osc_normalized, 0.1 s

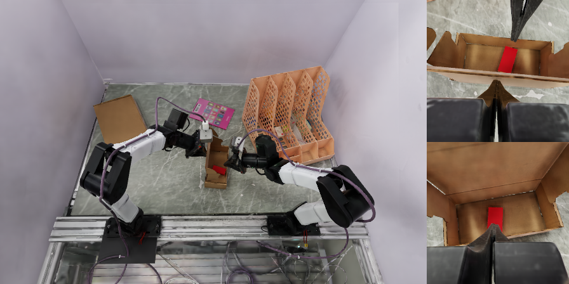R 234 -49 85, 25 89 -39, 96 -27 -1, 0. L 265 36 110, -4 -85 -52, -100 3 3, 0. Camera -186 43 943, 52 -4 -85, -1 -100 4

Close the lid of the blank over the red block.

[0.001, 0.001, -0.013, 0.000, 0.000, 0.000, 1.00, 0.000, 0.000, 0.000, 0.000, 0.000, 0.000, 1.00]
